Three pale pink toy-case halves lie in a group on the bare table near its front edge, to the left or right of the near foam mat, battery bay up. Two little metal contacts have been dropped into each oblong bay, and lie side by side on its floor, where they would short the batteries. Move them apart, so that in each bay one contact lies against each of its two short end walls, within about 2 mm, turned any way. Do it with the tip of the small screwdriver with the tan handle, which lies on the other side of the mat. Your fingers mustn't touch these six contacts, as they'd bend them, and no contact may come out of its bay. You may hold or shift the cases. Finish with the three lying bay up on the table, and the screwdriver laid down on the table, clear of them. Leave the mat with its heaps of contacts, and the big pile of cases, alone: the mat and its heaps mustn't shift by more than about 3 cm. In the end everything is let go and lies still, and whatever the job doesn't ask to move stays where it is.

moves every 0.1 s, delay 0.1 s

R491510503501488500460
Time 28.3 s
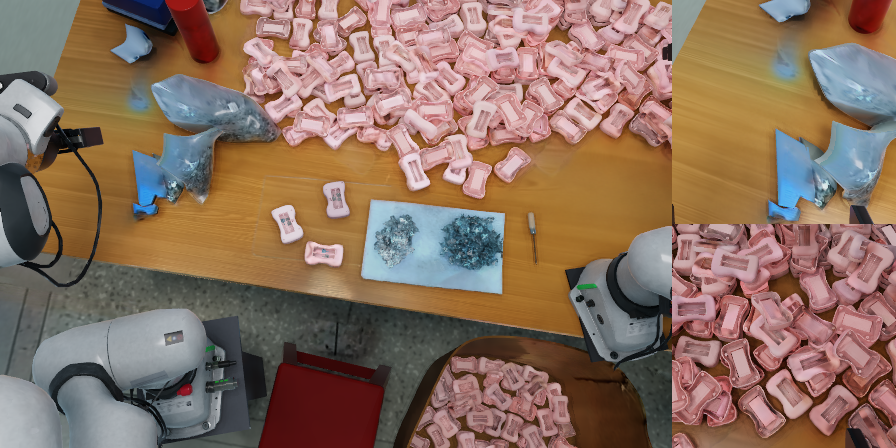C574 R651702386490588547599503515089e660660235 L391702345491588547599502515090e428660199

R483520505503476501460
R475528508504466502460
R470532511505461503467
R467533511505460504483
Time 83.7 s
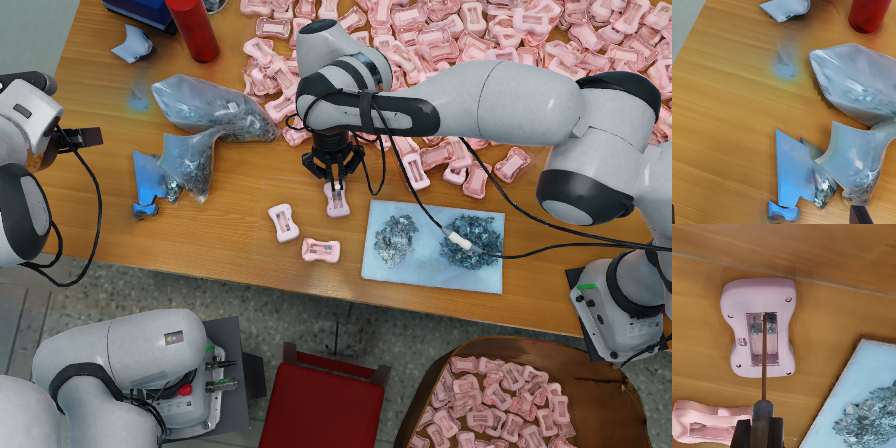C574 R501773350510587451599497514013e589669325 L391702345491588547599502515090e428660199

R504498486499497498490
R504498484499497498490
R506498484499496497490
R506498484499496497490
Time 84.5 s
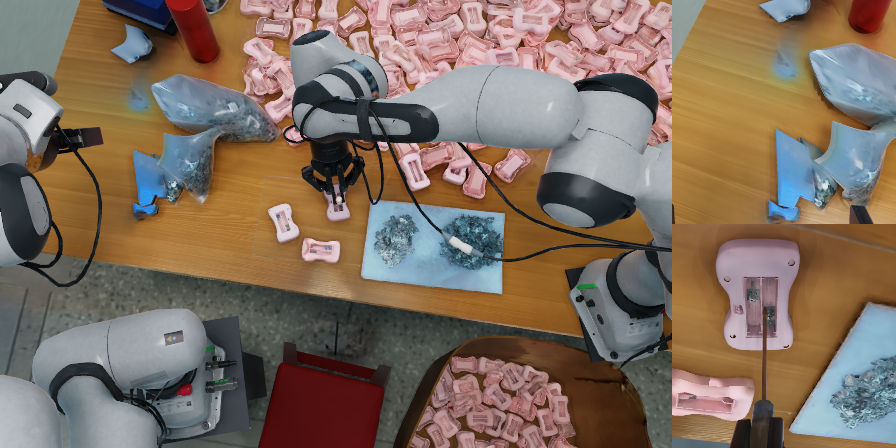C574 R501772342514584448598495518013e589669324 L391702345491588547599502515090e428660199

R504499500
R504499500
R504499500
R503499500
R503499500
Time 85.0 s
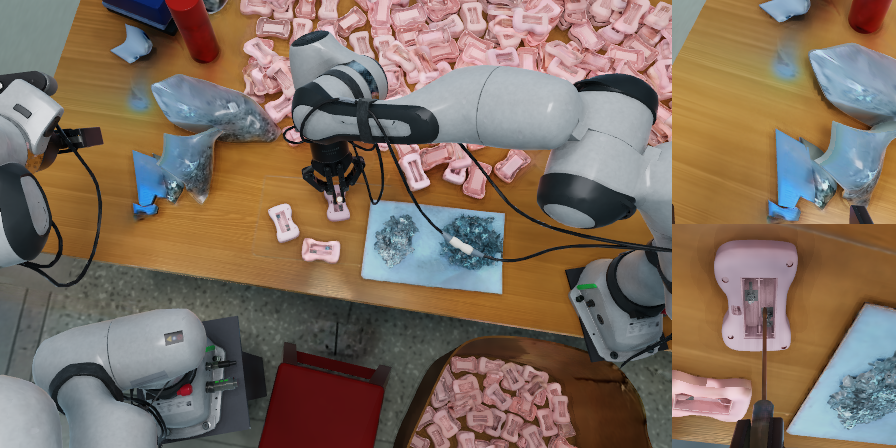C574 R502772342515584449598495519013e589669324 L391702345491588547599502515090e428660199

R503500500
R503501500
R503501500
R502501500
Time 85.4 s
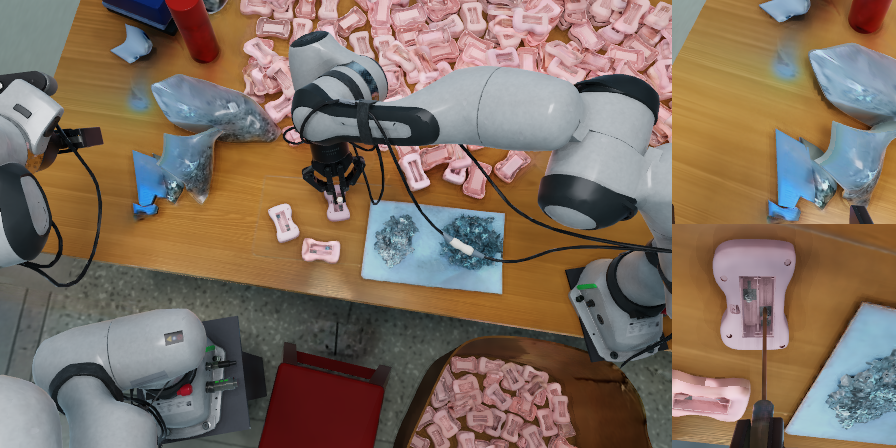C574 R502772342515585449598494519013e589668323 L391702345491588547599502515090e428660199

hold
hold
hold
hold
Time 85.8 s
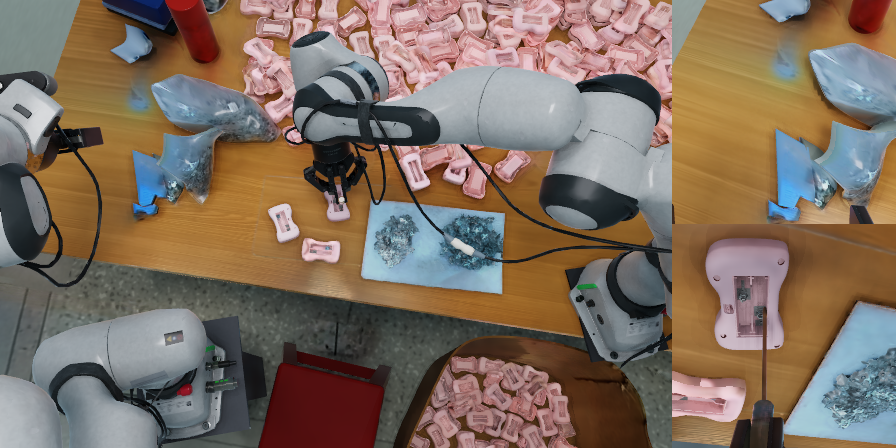C574 R503772342515585449598493519013e589668323 L391702345491588547599502515090e428660199

hold
R499496501
R500492501
R500488501501500502490
R502486500
R495489497501499502490
R488494494501498503490
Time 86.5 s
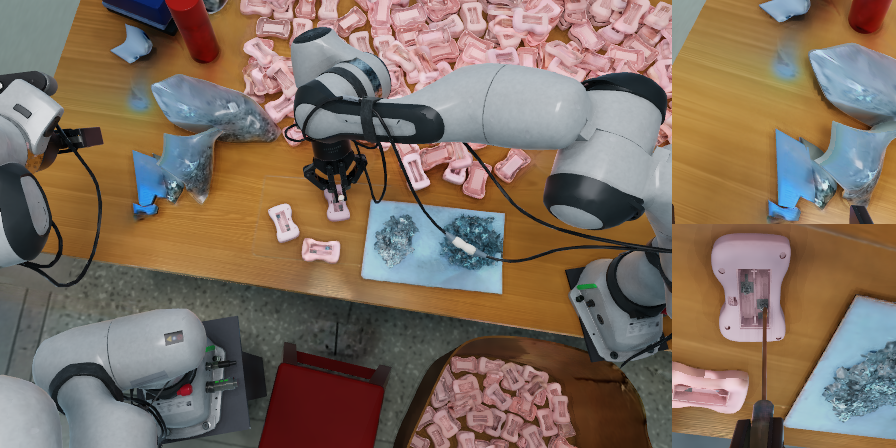C574 R503769342514585450598495519013e590666323 L391702345491588547599502515090e428660199

R488505495501498501490
R489514497
R491517500
R493520503500499499490
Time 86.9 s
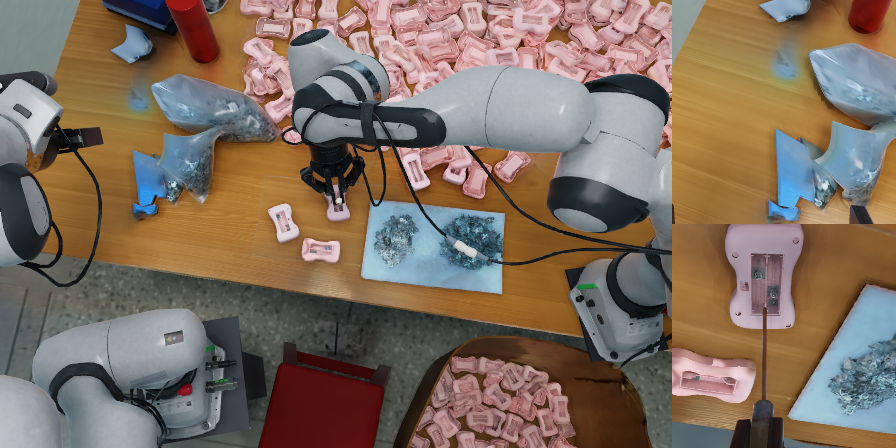C574 R501768340514586450598496520013e590665322 L391702345491588547599502515090e428660199

R493517503
R493513503
R491509504
R491507504
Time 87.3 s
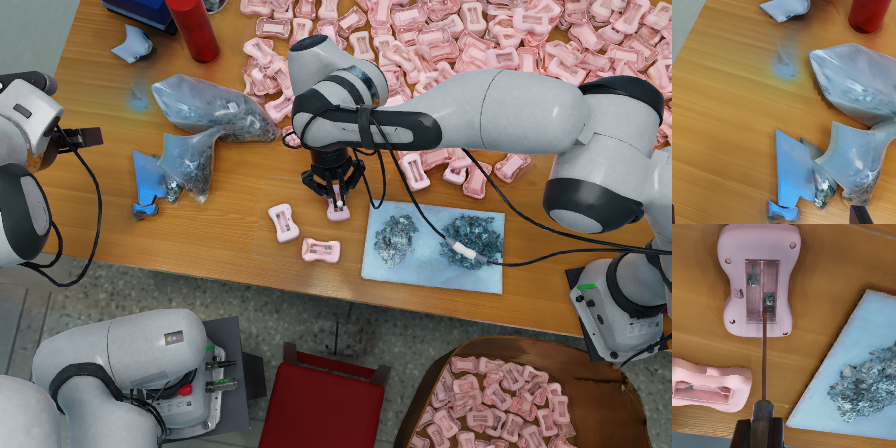C574 R502771340515585450598494520013e589667322 L391702345491588547599502515090e428660199

R490507504
R490507504
R491506504
R492505504
R495502503
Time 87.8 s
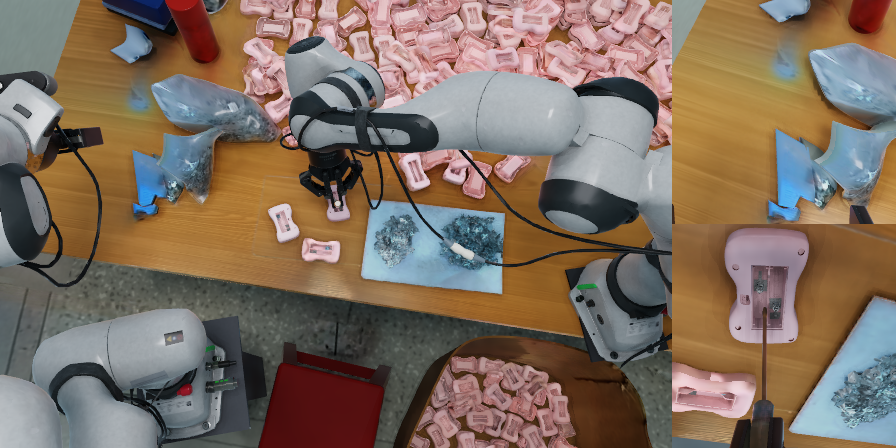C574 R500772340515586451598495521013e588668322 L391702345491588547599502515090e428660199

R498499502
R500497501
R502496500
R503497498
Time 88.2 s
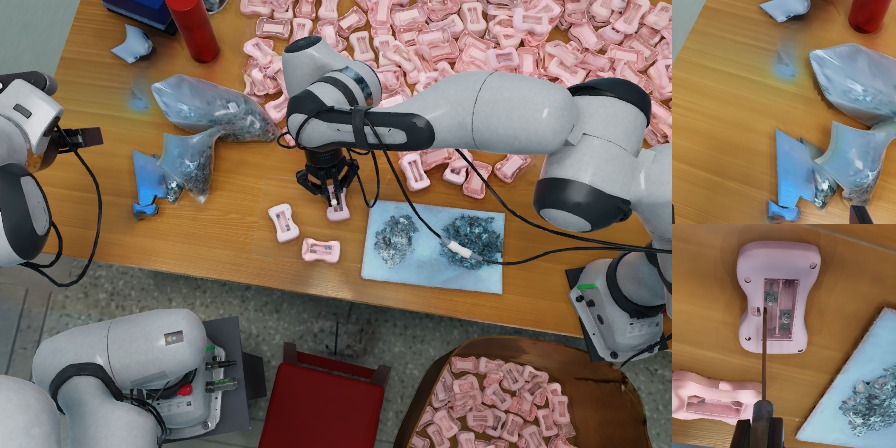C574 R499773341514586451598496521013e588670323 L391702345491588547599502515090e428660199

R503498497
R504498497
R504498498
R503498499
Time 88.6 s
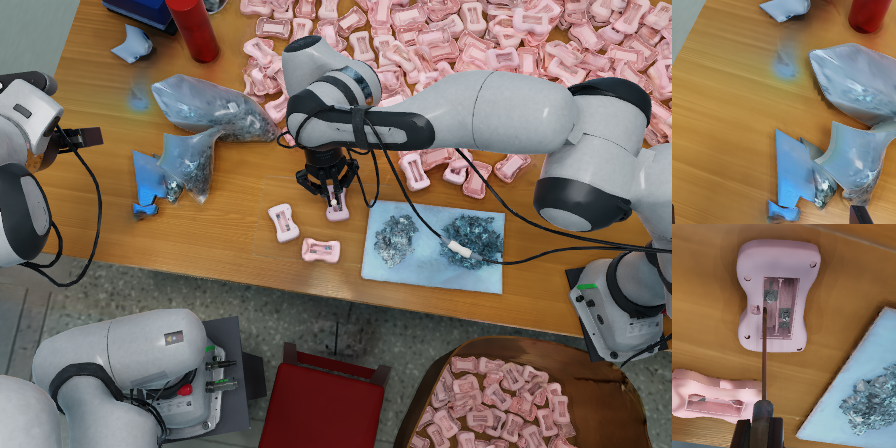C574 R499773341515586450598495521013e588670323 L391702345491588547599502515090e428660199

R502498499
R502498499
R502498499
R502498500
R501498504500501500490
R501498509500503501490
R501499513500504501490
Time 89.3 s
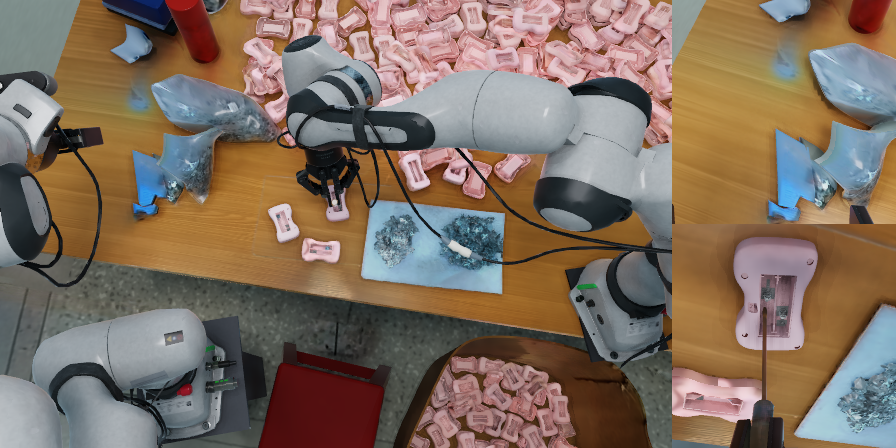C574 R499772341515585450598495521013e588670323 L391702345491588547599502515090e428660199

R501499516500504502490
R500500512500503502490
R498500507
R497500502
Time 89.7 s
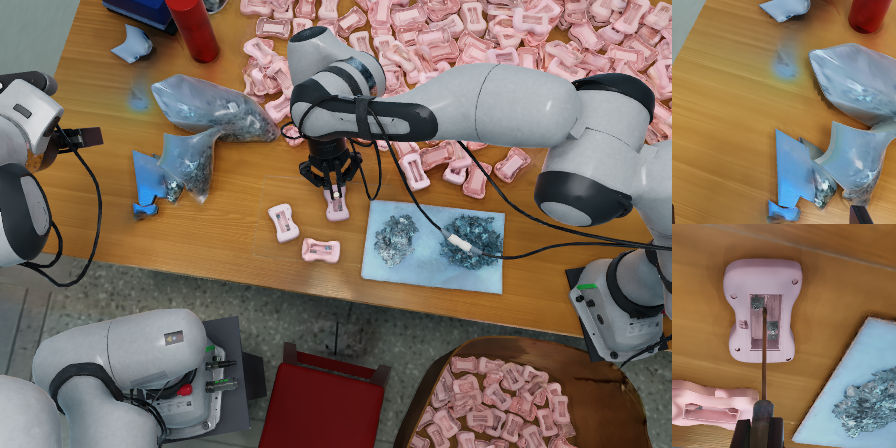C574 R500772345513586450598495518013e589670325 L391702345491588547599502515090e428660199

R496500500
R496500499
R496501499
R496501499
R497501499
R497501499
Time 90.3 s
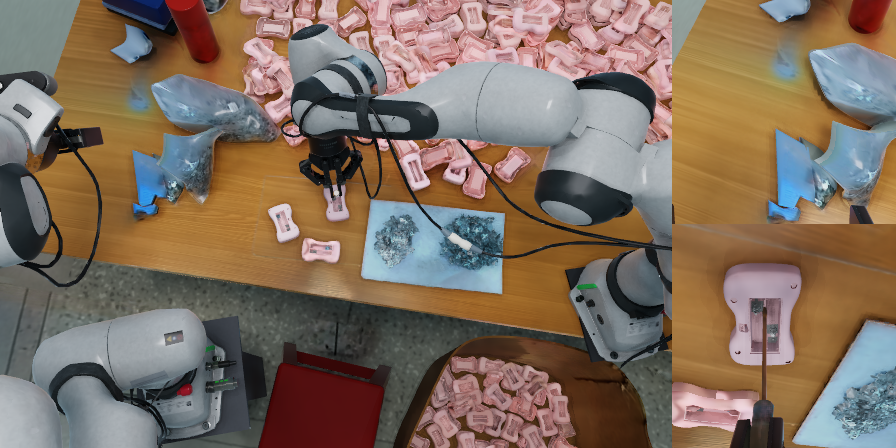C574 R500772346513586450598495517013e589670325 L391702345491588547599502515090e428660199

R498501498
R499501498
R500501498
hold
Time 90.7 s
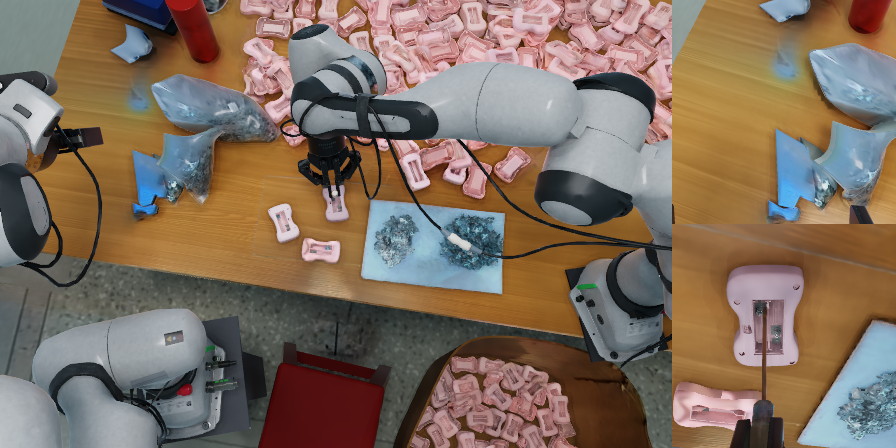C574 R499772346512586450599496517013e589670325 L391702345491588547599502515090e428660199

hold
hold
hold
hold
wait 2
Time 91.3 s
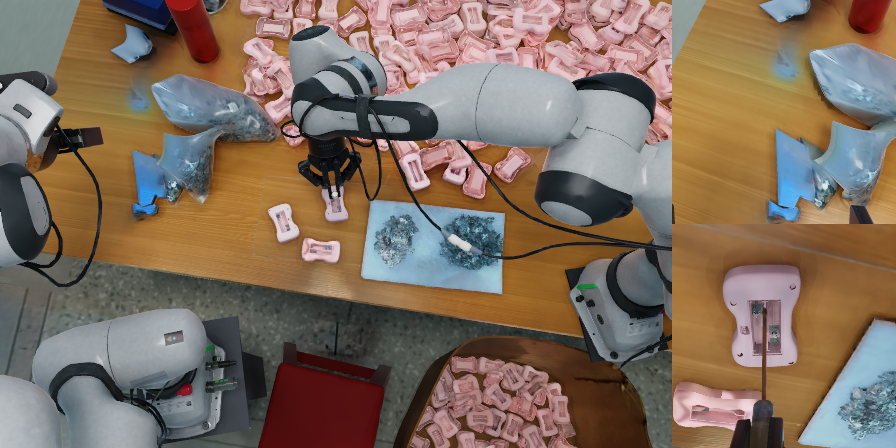C574 R499772345512586450599496517013e589670325 L391702345491588547599502515090e428660199

hold
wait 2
R502496499
R505492498
R505488498
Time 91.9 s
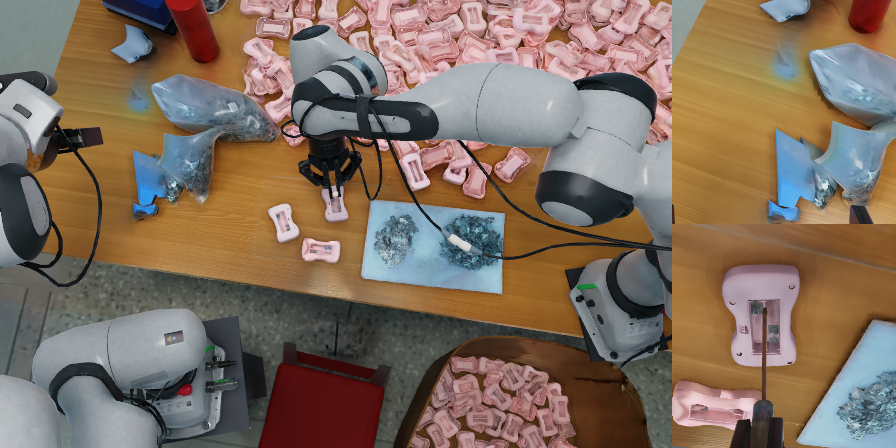C574 R500772345512586450599497517013e589669325 L391702345491588547599502515090e428660199

R506485498500501501490
R500488492500499501490
R495492486500498501490
R493503487
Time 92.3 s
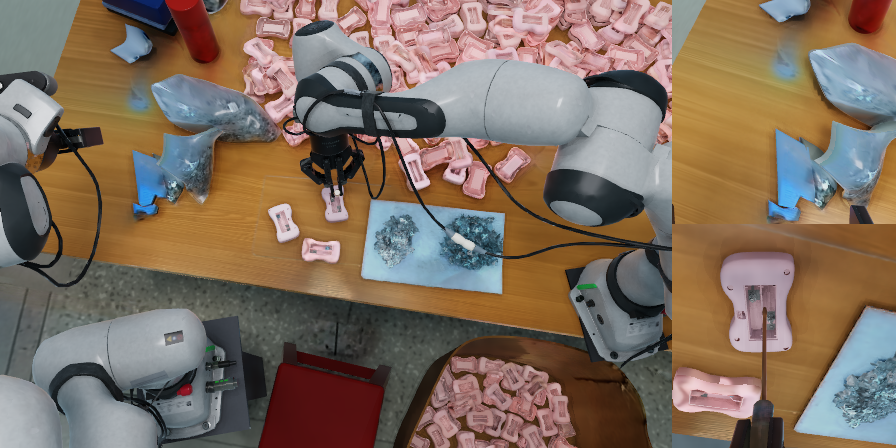C574 R500768344511586450598498517013e590666324 L391702345491588547599502515090e428660199

R493512491500498499490
R496516496
R497517500
R496515502
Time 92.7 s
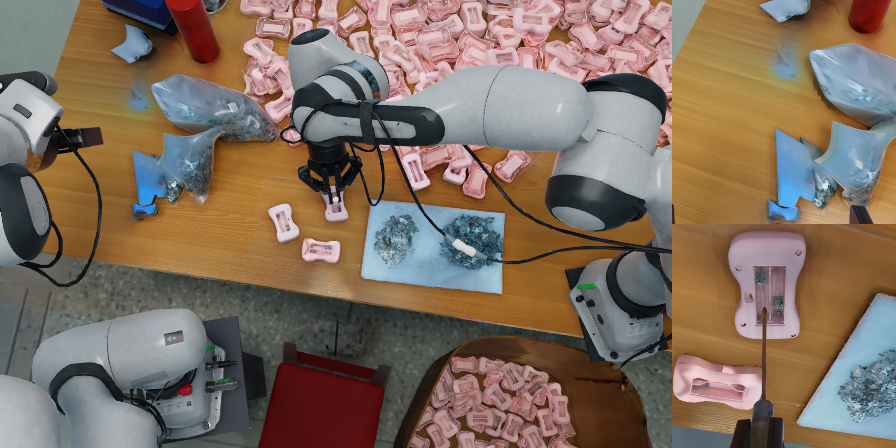C574 R500769341512586450598497519013e590666322 L391702345491588547599502515090e428660199

R496512502
R495509502
R495507502
R495507502
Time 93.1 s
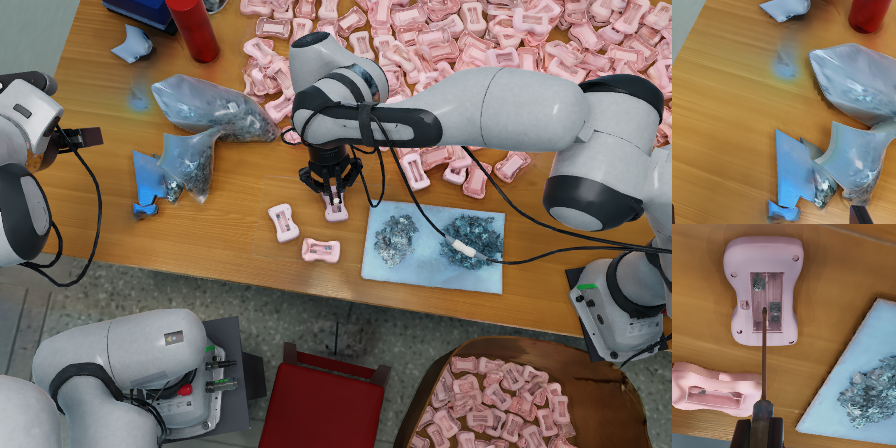C574 R500771341512586450598497519013e590667322 L391702345491588547599502515090e428660199

R495507502
R495506502
R495504502
R495502503
R496500503
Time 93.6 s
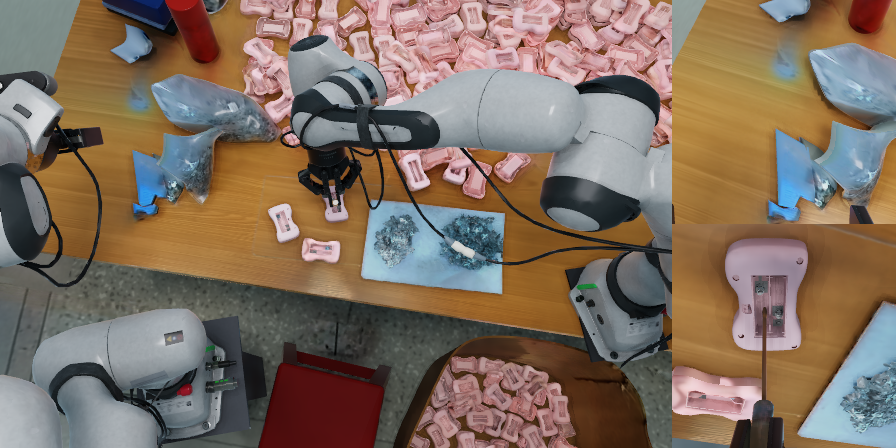C574 R499773341512586450598497519013e589668323 L391702345491588547599502515090e428660199

R499499503
R501498502
R502498500
R503498499
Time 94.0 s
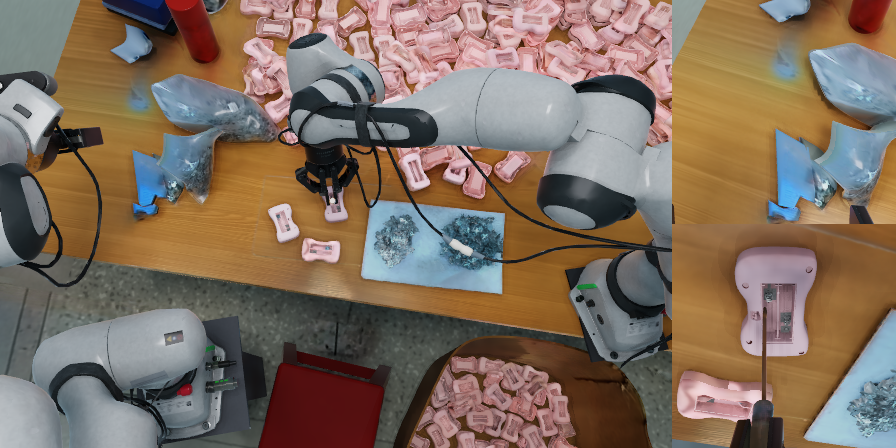C574 R498773342511586450598498519013e589669324 L391702345491588547599502515090e428660199

R504499499
R504499499
R503499500
R502499500
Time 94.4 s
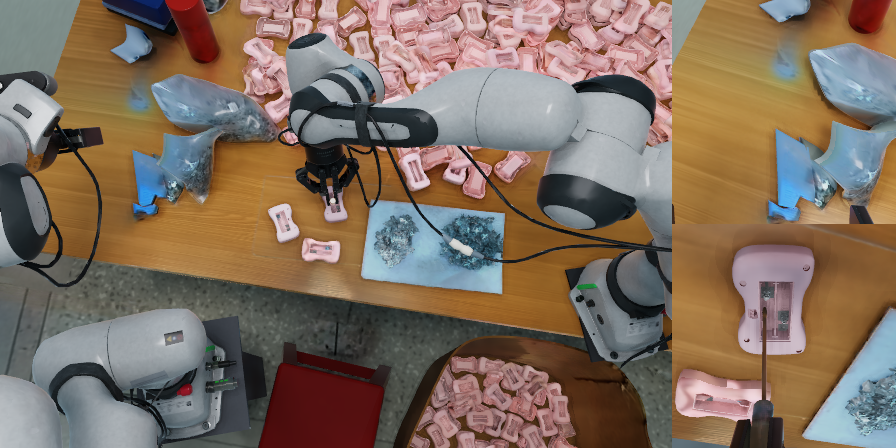C574 R498772342512586450598498519013e589669324 L391702345491588547599502515090e428660199

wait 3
R500500505501501500490
R499501511502502500490
R499500511
R498501509
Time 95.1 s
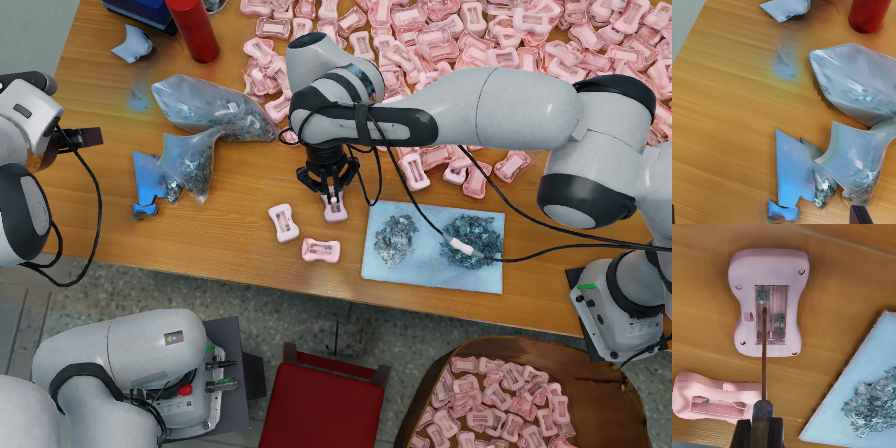C574 R499772343512586451598497519013e589669324 L391702345491588547599502515090e428660199

R498501505
R498502503
R498502502
R498502502
R498502502
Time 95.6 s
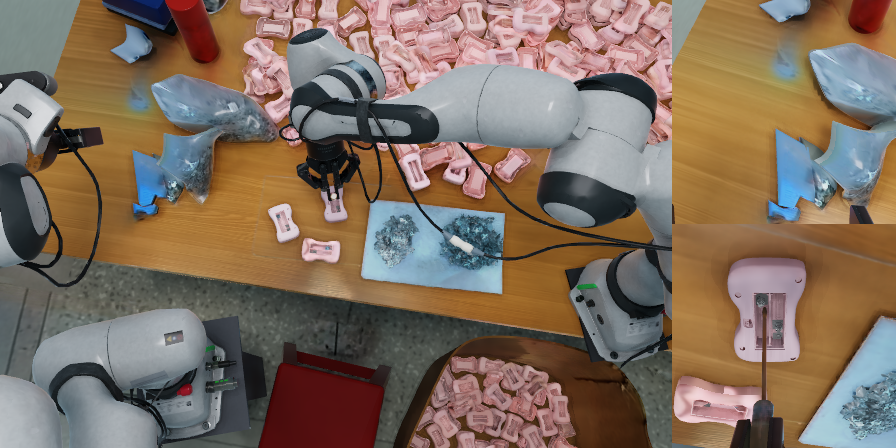C574 R499772344512586451598497519013e589669324 L391702345491588547599502515090e428660199

R498503502
R499503502
R499502501
R499502501
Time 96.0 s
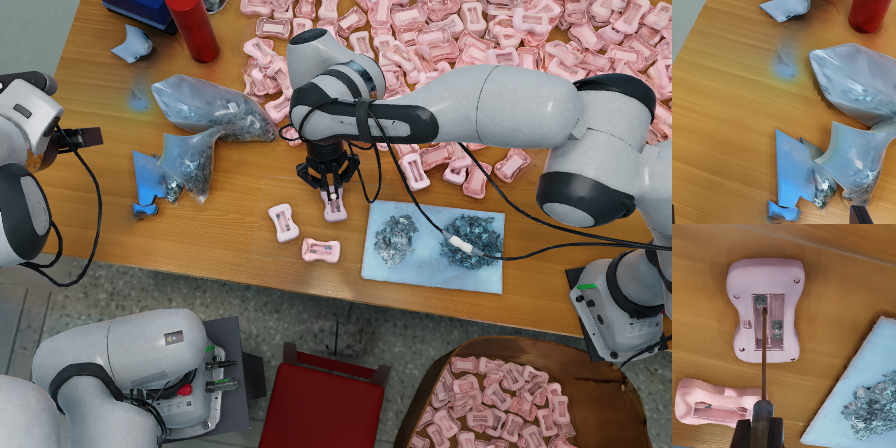C574 R498772344512586451598497518013e589669324 L391702345491588547599502515090e428660199

hold
hold
hold
hold
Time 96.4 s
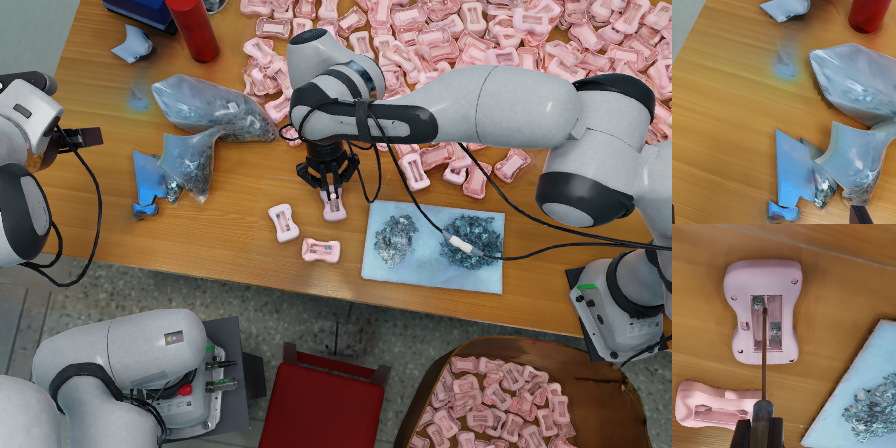C574 R498772345511586451598497518013e589669324 L391702345491588547599502515090e428660199

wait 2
R501496498
R501492497
R502487497500500501490
R503482497
R504473498
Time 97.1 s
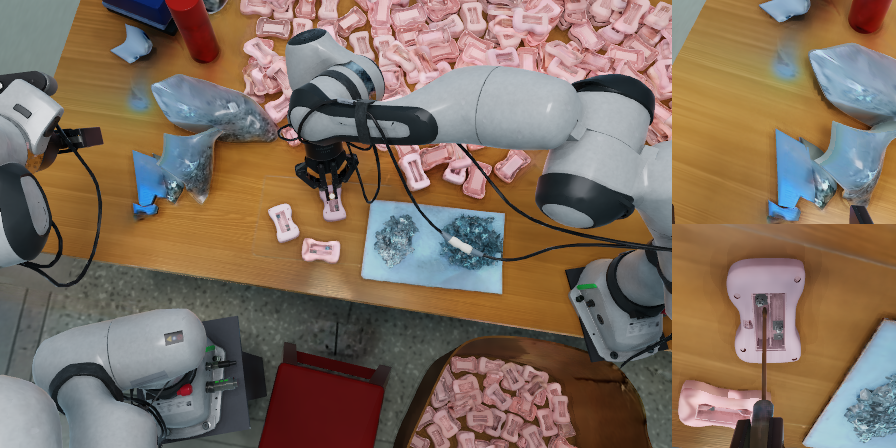C574 R497772344511587452598497518013e589669324 L391702345491588547599502515090e428660199

R505464497
R503460494505492502490
R501459490510484503490
R497470486515475505490
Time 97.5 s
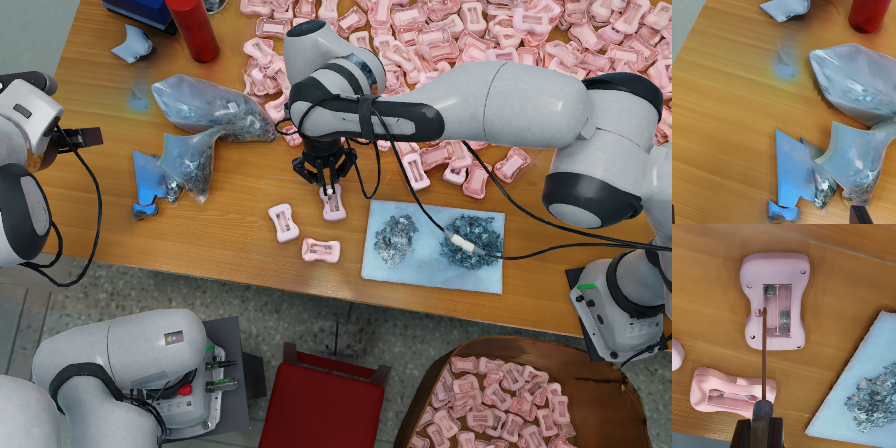C574 R496764345511590457598498522013e590666322 L391702345491588547599502515090e428660199

R495481483517469507490
R495494486518466509490
R497503491517465511490
R503508496516464513490
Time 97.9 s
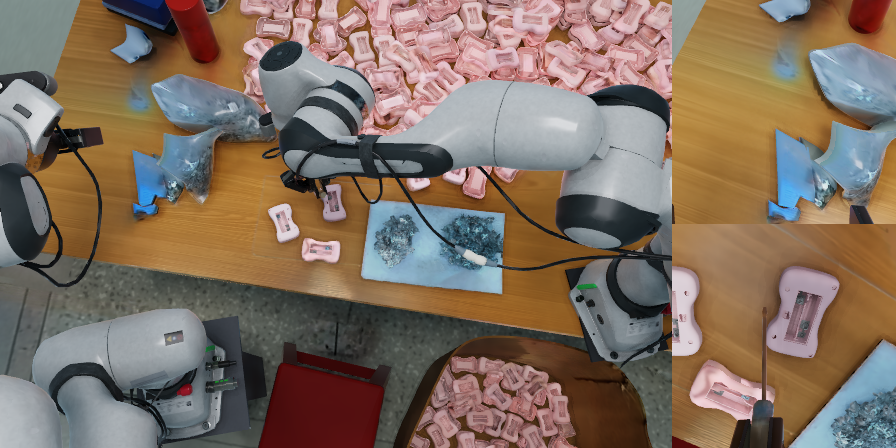C574 R490760342513597481587498550013e591662314 L391702345491588547599502515090e428660199

R508509499515464514490
R511507502513464515490
R514506503512464516490
R514506505511464517490
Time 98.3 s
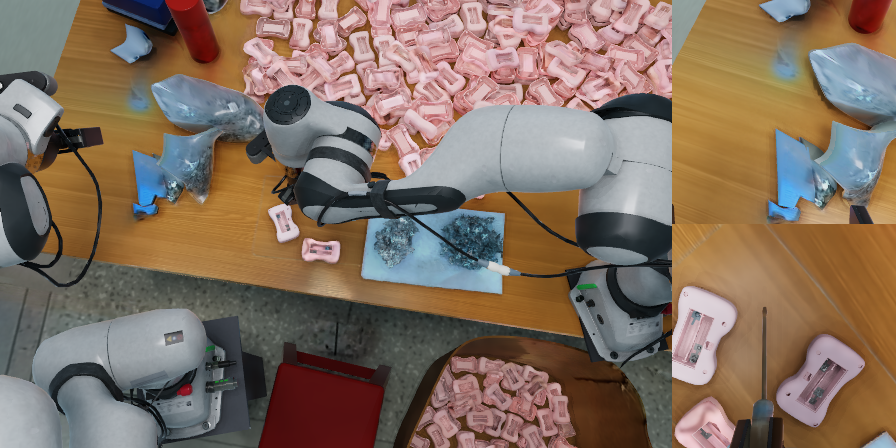C574 R486765344500600502565499576013e594657310 L391702345491588547599502515090e428660199

R513508507510464518490
R512509509508464518490
R510510512507464519490
R506511517505464520490
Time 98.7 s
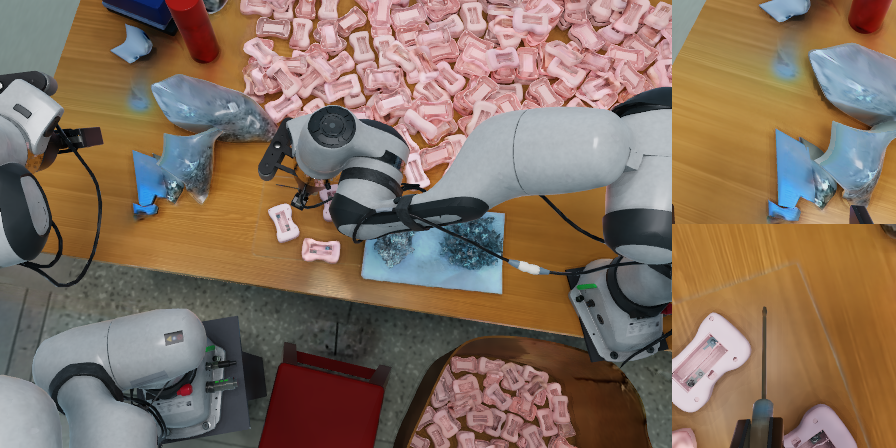C574 R483769348478597509534499594013e599653311 L391702345491588547599502515090e428660199

R502511519503465521490
R497511521501465522490
R490512524500466522490
R481516526497466523490
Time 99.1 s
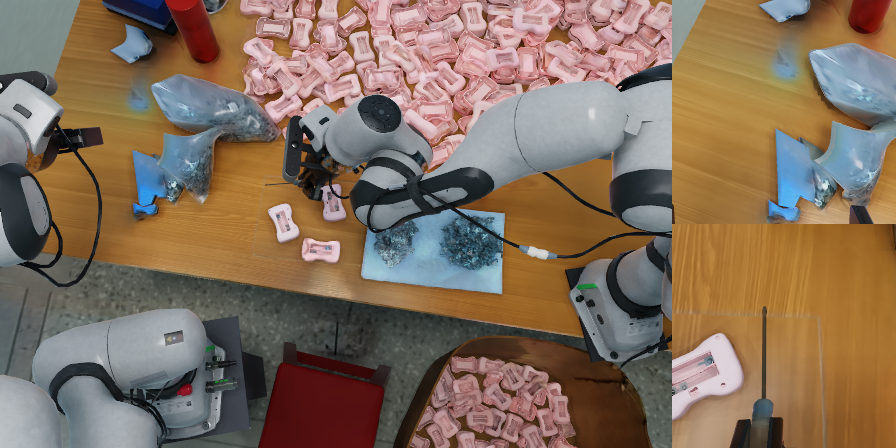C574 R482773354458591502503499600013e602654321 L391702345491588547599502515090e428660199

R473519528495466523490
R462524529492467524490
R453528529490468524490
R459534519492477518490
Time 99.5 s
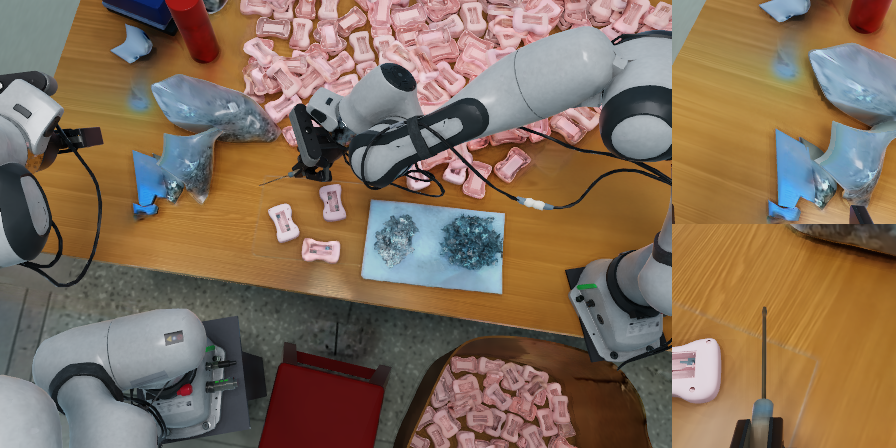C574 R476780363443579478464500593013e606668346 L391702345491588547599502515090e428660199

R467537511495485511490
R478529500497492506490
R484517491499494503490
R489505489500495503490
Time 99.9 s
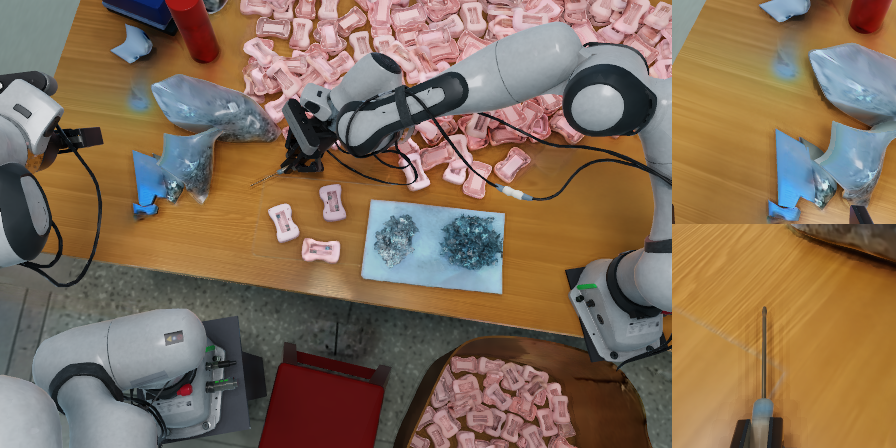C574 R470794368440574469456501590013e605685357 L391702345491588547599502515090e428660199

R494499492500495502490
R498497495500496502490
R500496496500496502490
R500497496500496502490
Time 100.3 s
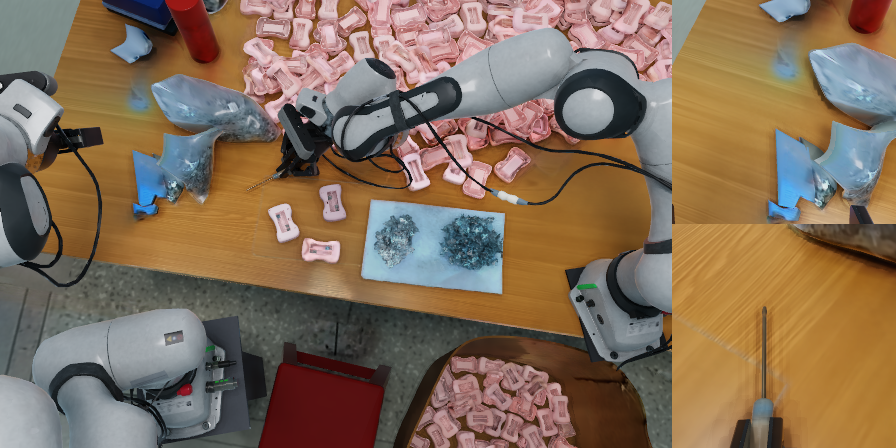C574 R468794367439573469455501589013e603688357 L391702345491588547599502515090e428660199

R500497496500496502490
R500496496500496502490
R500496495500496501490
R500496495500497501490
R500496496
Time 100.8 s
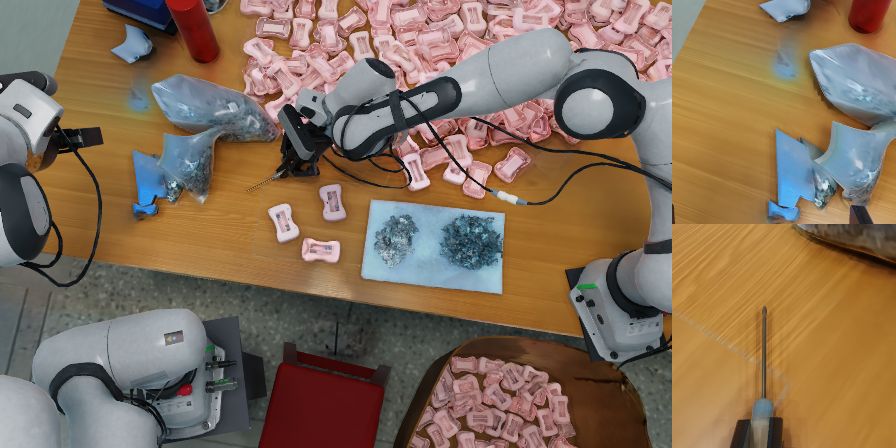C574 R468794366440573468454500589013e603688357 L391702345491588547599502515090e428660199

R500496497
R501497498
R502498500
R502499500
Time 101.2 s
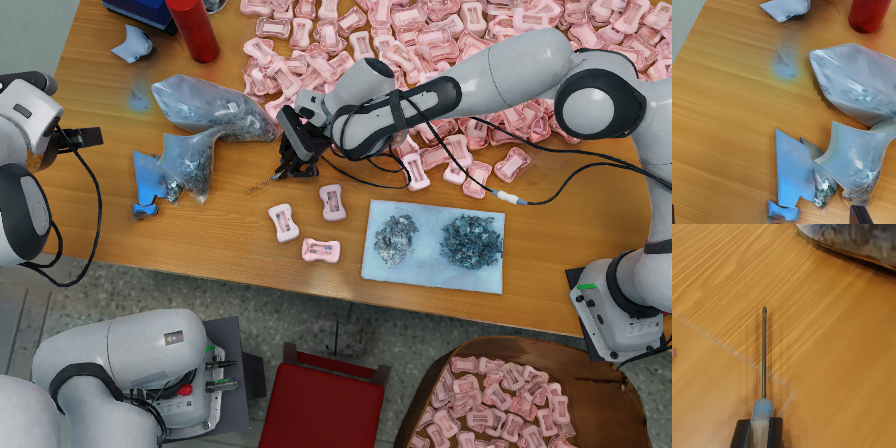C574 R467793366440573467452500588013e603688357 L391702345491588547599502515090e428660199

R502500500
R502501499
R502501498
R501501498
R501501498
R501501499
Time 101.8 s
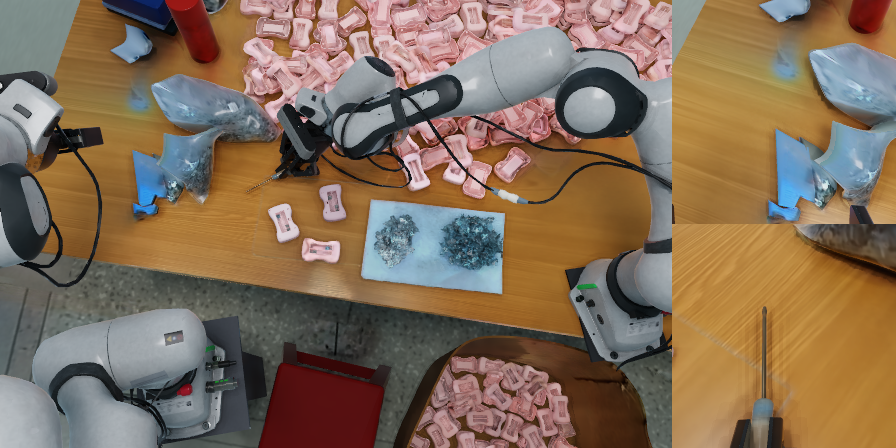C574 R468793366440572467452500588013e604688358 L391702345491588547599502515090e428660199

hold
hold
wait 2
R501499501500500500522
R500499501500500500522
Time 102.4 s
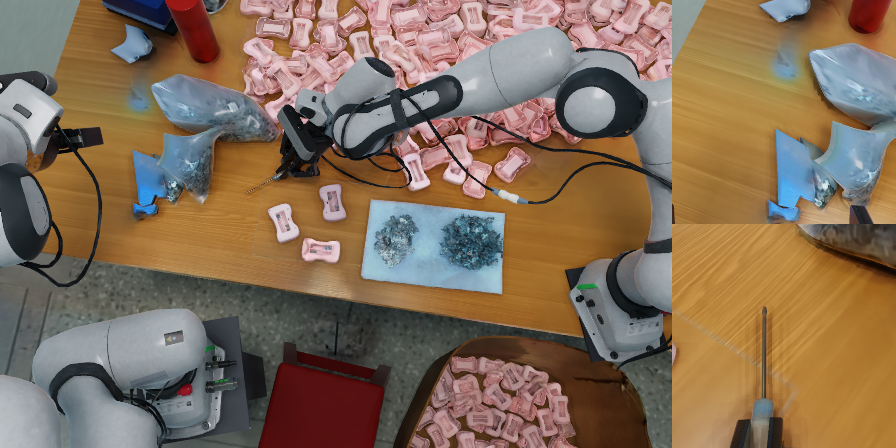C574 R468793366440572467452500588013e604688358 L391702345491588547599502515090e428660199

R500498500500500500522
R500498500500500500511
R500492500
R500487500
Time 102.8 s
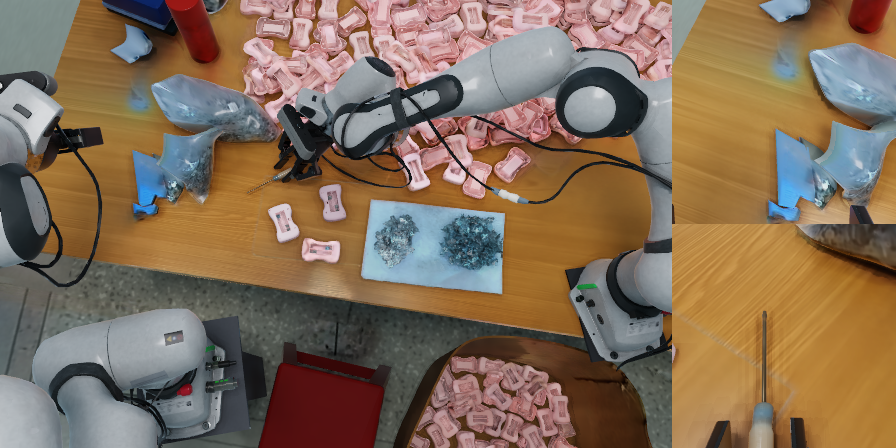C574 R468793366439572467452500588035e604688358 L391702345491588547599502515090e428660199

R503481501
R506476502
R514474506501500497500
R522474508502500495500
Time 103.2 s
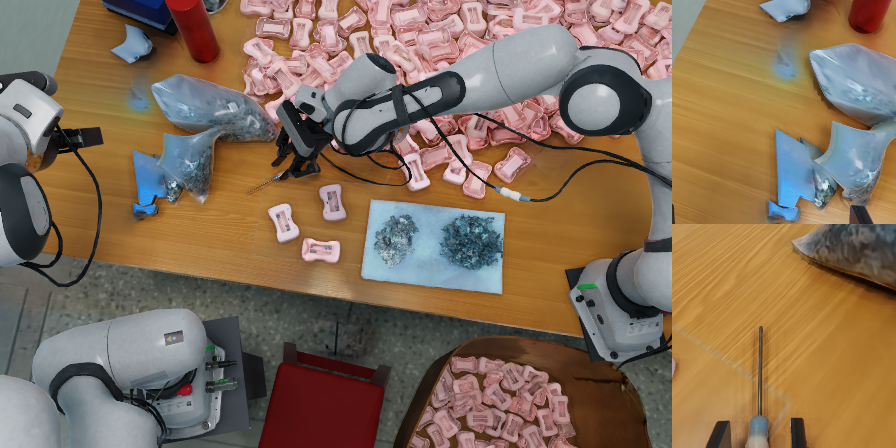C574 R467788367438571467452499588035e606686358 L391702345491588547599502515090e428660199

R529474510502500494500
R533474511502500493500
R537473512502501492500
R538472513502502492500
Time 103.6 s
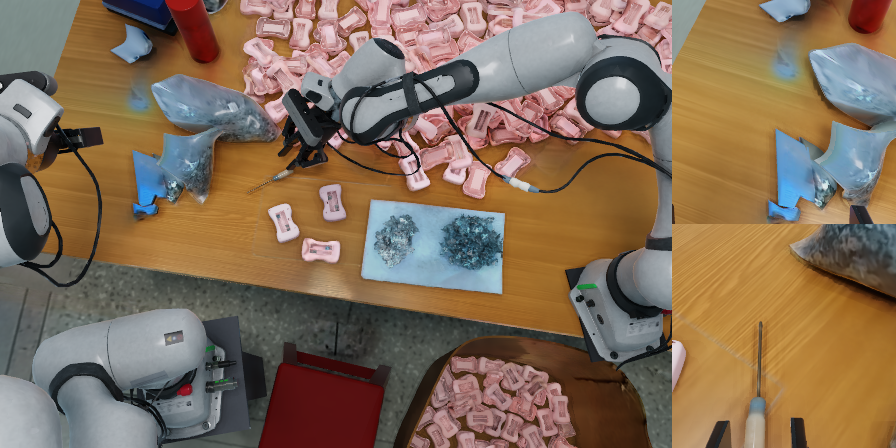C574 R472783370440573468451498587035e609680358 L391702345491588547599502515090e428660199

R540470514502502492500
R542468515502502491500
R544466516503502491500
R545463518503502491500
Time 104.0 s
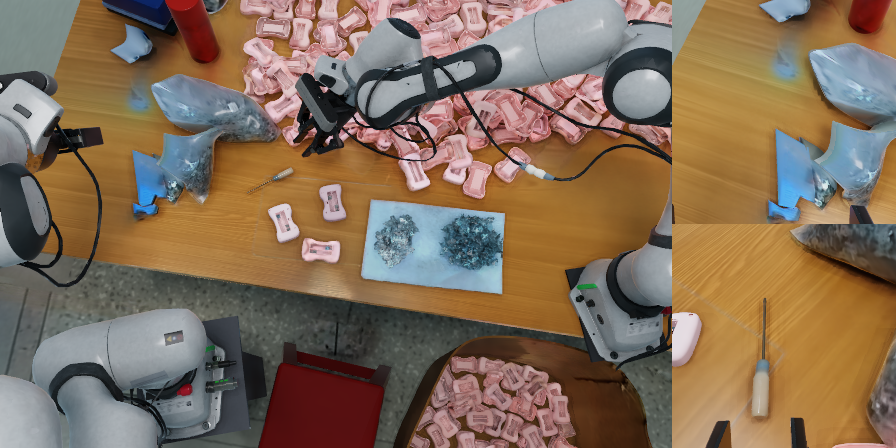C574 R482775375444577469450499587035e615671356 L391702345491588547599502515090e428660199

R535472512502502492500
R524481506501503494500
R513489500500503496500
R506494497500503497500
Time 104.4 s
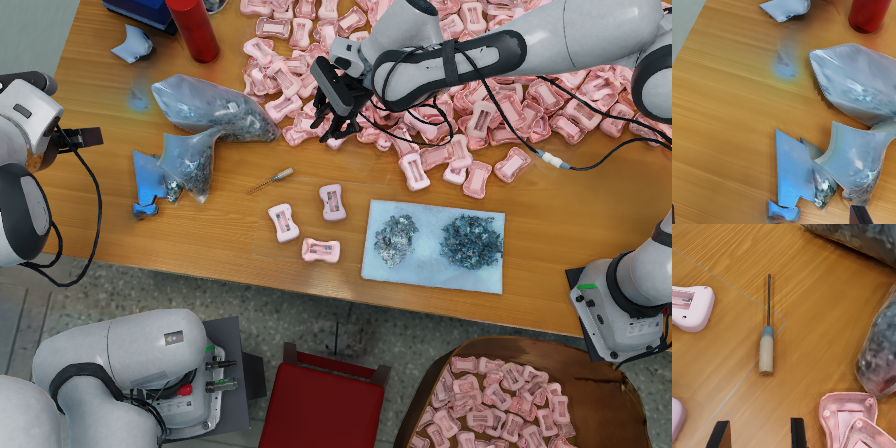C574 R491768379448580471450499587035e620663353 L391702345491588547599502515090e428660199

R503495498500503497500
R502493500500503498500
R501492502500503498500
R501494501
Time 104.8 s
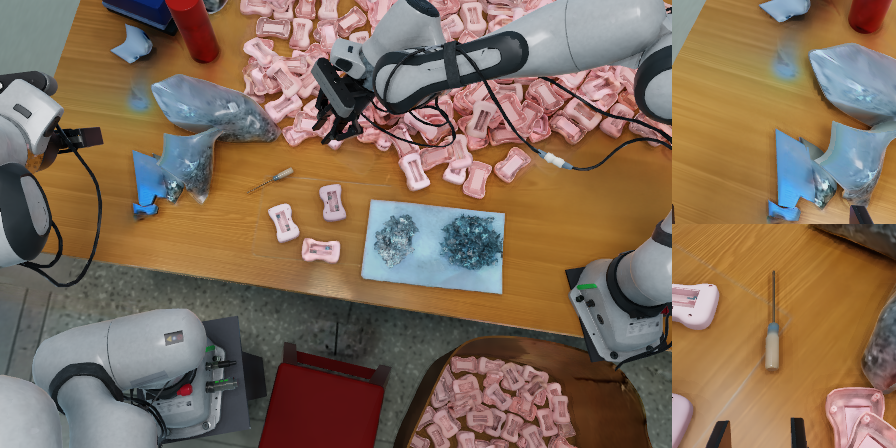C574 R492768379448581471451500587035e621662352 L391702345491588547599502515090e428660199

R501497500
hold
R501502500
R500502501
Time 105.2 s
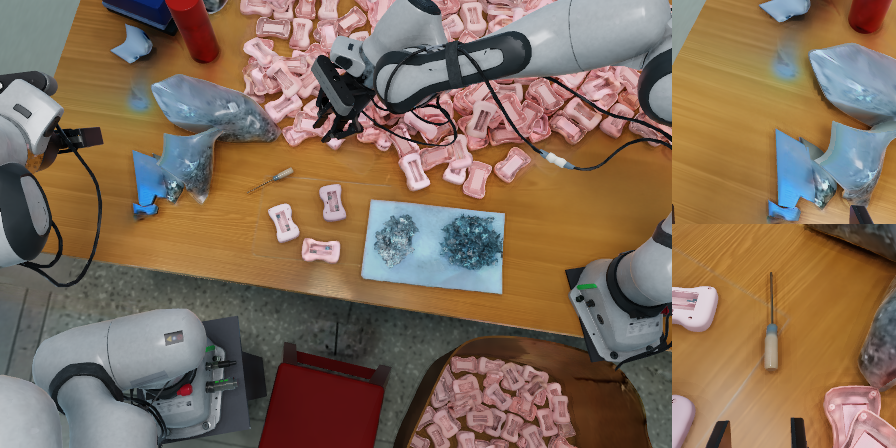C574 R492767379449581472452500588035e621660351 L391702345491588547599502515090e428660199

hold
hold
R498499500
R498499500
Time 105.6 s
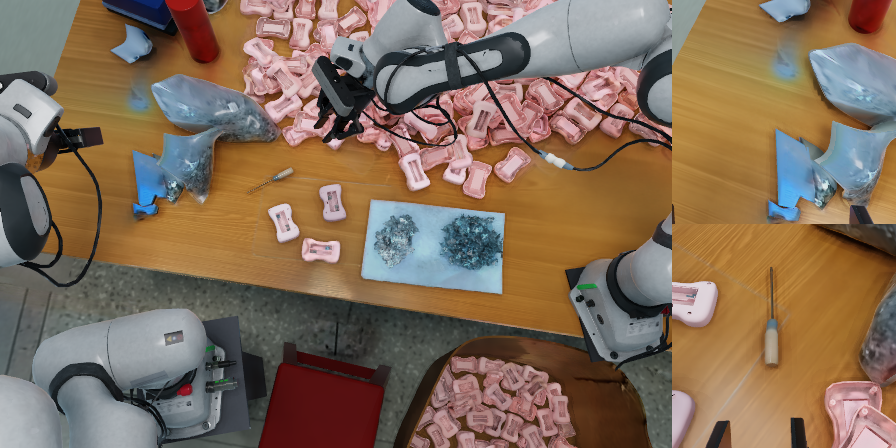C574 R492767379449582472452500588035e621660351 L391702345491588547599502515090e428660199

R498499500
R498499500
R498499500
R498499500
R498499501
hold
